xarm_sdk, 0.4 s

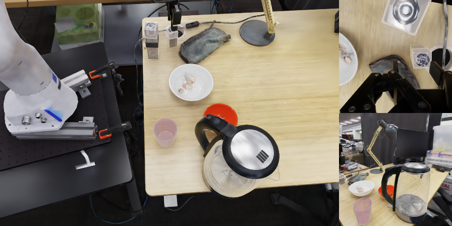R 453 176 131, -3 -7 -100, 7 100 -7, 57. Camera 260 -447 709, 13 43 -89, 96 -28 0
arm.set_servo_cartesian([452.7, 175.9, 131.2, -176.1, -1.7, 175.9])
arm.set_gripper_position(544)

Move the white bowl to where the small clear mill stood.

arm.set_servo_cartesian([525.6, 84.8, 132.7, -156.9, -2.6, 144.6])
arm.set_gripper_position(403)
